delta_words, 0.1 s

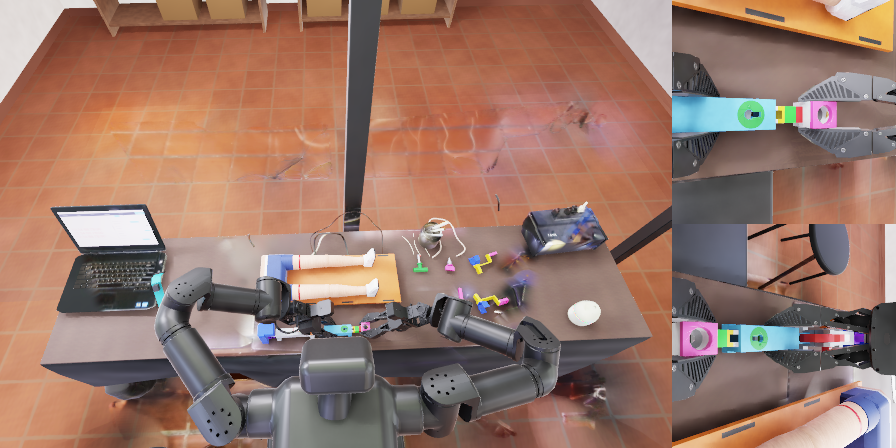R 99 1302 382, -75 66 -5, -6 1 100, 28. L -15 1316 376, 50 86 2, 5 -1 -100, 30. Camera 1339, 0 84 54, 100 0 0

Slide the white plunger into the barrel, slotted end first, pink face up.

R left 3 near 1 tipaway 0 close 11 L close 11
